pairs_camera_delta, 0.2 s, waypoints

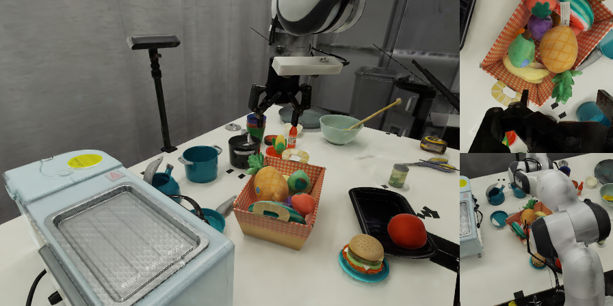R 117 -64 684, -5 89 45, -96 7 -25, 88. Camera 502, 1 -88 -47

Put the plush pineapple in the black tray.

position x=-17 y=-2 z=+11 rotation rx=+0.7 ry=+2.2 rz=-1.0
